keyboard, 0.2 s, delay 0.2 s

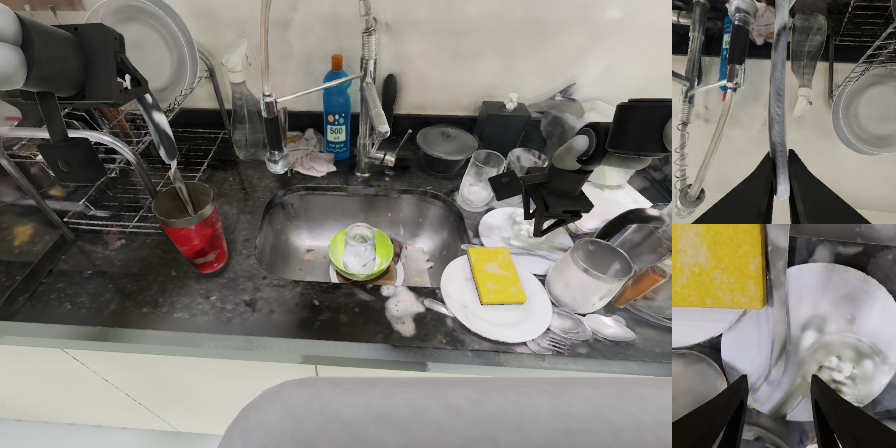R 360 438 418, -1 100 0, 1 0 100, 40. L -236 167 387, 18 57 80, -98 8 16, 8. Base. Camera 529, 0 72 69, 100 1 0

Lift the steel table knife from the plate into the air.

R> a2 f12 s1 x1 L> a7 f29 s2 k1 q1 x8
